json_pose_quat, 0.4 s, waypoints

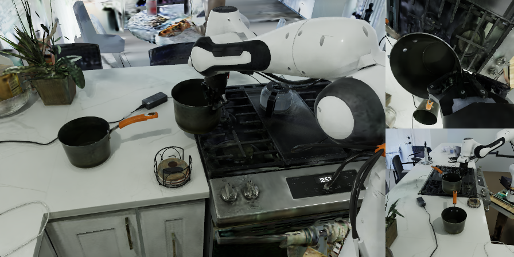R 573 -243 169, 9 -4 -99, -94 33 -10, 4. Camera 79 488 762, 49 -62 -61, -78 -62 0
{"arm": {"position": [0.573, -0.243, 0.169], "rotation": [0.026, -0.575, 0.816, -0.044], "gripper": 0.004}}

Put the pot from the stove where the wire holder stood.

{"arm": {"position": [0.707, -0.202, 0.152], "rotation": [0.024, -0.476, 0.878, -0.044], "gripper": 0.000}}
